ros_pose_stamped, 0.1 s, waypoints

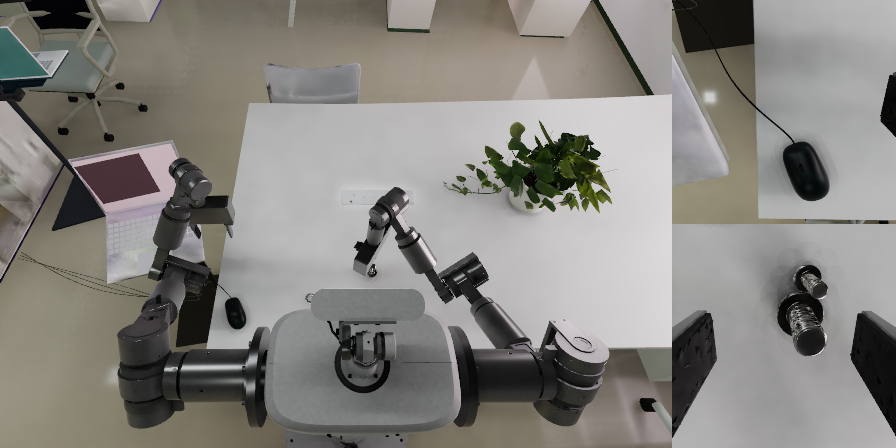R 419 -68 102, 3 1 -100, 87 -49 3, 59. L 474 428 209, 0 1 -100, 3 -100 -1, 94. Camera -126 45 1249, 52 0 -85, 0 -100 0
right_pose: {position: {x: 0.4191, y: -0.0682, z: 0.1016}, orientation: {x: 0.864, y: 0.503, z: 0.017, w: 0.005}}
right_gripper: {position: 0.0586}
left_pose: {position: {x: 0.4741, y: 0.4285, z: 0.2087}, orientation: {x: -1.000, y: -0.016, z: 0.002, w: 0.003}}
left_gripper: {position: 0.0939}

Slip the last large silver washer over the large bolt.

right_pose: {position: {x: 0.3920, y: 0.0227, z: 0.0691}, orientation: {x: 0.820, y: 0.571, z: 0.037, w: -0.014}}
right_gripper: {position: 0.0591}
left_pose: {position: {x: 0.4744, y: 0.4286, z: 0.2091}, orientation: {x: -1.000, y: -0.016, z: 0.002, w: 0.003}}
